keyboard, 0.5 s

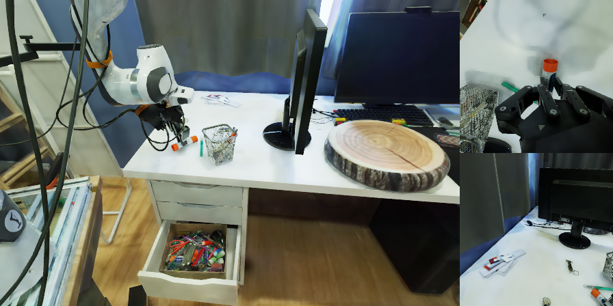R -183 471 744, 12 98 12, -68 -1 73, 25. Camera 500, 0 58 82, 100 0 0

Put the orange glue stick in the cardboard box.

> r6 x25
